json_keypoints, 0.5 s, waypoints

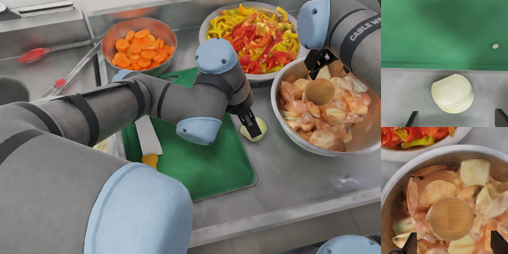R 423 -441 179, 0 0 -100, 0 -100 0, 88. L 410 -248 60, 4 -37 -93, 99 12 0, 88. Camera -9 11 811, 49 -12 -86, -23 -97 0
{"right": {"points": [423.4, -441.3, 299.1, 422.9, -387.6, 179.1, 422.8, -495.2, 179.2]}, "left": {"points": [404.4, -203.7, 171.7, 463.0, -242.1, 60.4, 356.2, -254.7, 60.4]}}

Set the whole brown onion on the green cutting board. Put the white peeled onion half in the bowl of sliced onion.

{"right": {"points": [422.4, -442.6, 230.8, 422.0, -388.7, 110.8, 421.8, -496.3, 110.7]}, "left": {"points": [406.4, -230.8, 109.6, 464.6, -268.9, -2.0, 357.8, -282.3, -1.2]}}
